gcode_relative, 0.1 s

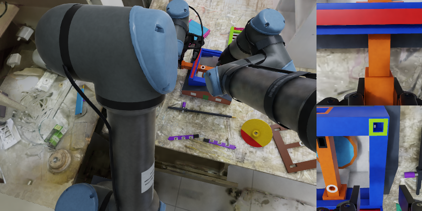R 543 -19 162, 0 34 -94, -100 7 2, 44. L 631 139 82, 0 0 -100, -100 9 0, 29. Camera 91 7 885, 36 21 -91, 23 -96 -13

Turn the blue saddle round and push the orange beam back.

T1 G91 G1 X0.0 Y0.0 Z0.0 A0.0 B0.0 C0.0 S43.6
T2 G91 G1 X0.0 Y5.1 Z-0.2 A0.0 B0.0 C0.0 S0.0
